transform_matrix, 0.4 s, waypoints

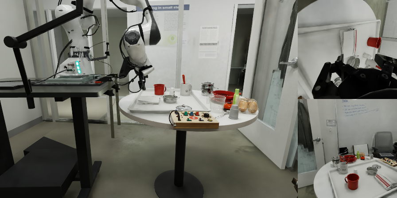R 412 -97 146, 17 69 -71, 15 69 71, 89. Camera 414 -1073 293, 2 97 -24, 100 -2 0
matrix: -0.974 0.153 0.166 0.412 0.226 0.691 0.687 -0.097 -0.010 0.707 -0.708 0.146; gripper: 0.089

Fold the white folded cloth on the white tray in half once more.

matrix: -0.974 0.161 0.157 0.413 0.225 0.692 0.686 -0.098 0.002 0.704 -0.710 0.146; gripper: 0.088
